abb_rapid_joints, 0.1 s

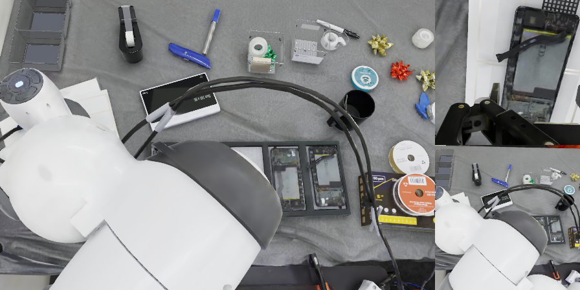R joints 54 39 -8 -109 10 149 105, 435 453 51, 0 2 -100, 92 38 1, 87. Camera 154 182 899, 35 -7 -93, -1 -100 7
MoveAbsJ [54.4,39.4,-8.4,-109.0,10.4,148.7,104.9], vmax, fine, tool0;
g_MoveTo 86.5;

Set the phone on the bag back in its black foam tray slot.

MoveAbsJ [56.4,42.4,-10.1,-106.8,10.7,148.0,110.2], vmax, fine, tool0;
g_MoveTo 87.1;
